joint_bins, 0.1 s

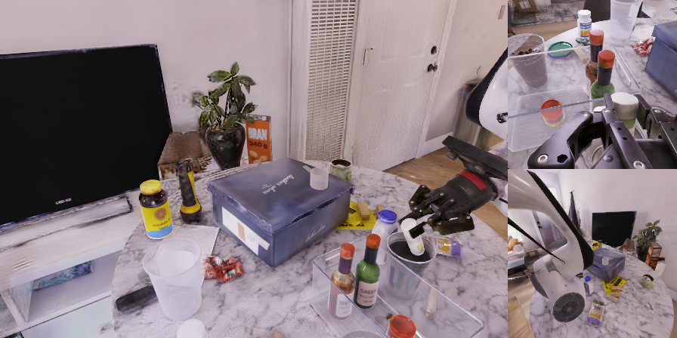R joints 7 12 -32 -153 90 113 18, 421 13 176, 45 75 -48, 85 -52 0, 30. Camera 267 592 577, 65 -61 -45, -70 -71 -3

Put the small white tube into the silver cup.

128 133 129 130 131 126 125 1
